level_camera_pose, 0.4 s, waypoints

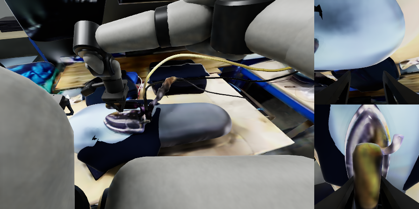R -141 345 310, 1 100 -3, -1 3 100, 32. L -358 357 292, 4 94 34, -100 1 8, 45. Base. Camera 571, 0 73 68, 100 1 0
R465586327501600497499503600032 L410589323504594534400501508045 B500500500

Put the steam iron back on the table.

R464586329500600500498500600058 L410589323503594534400500508045
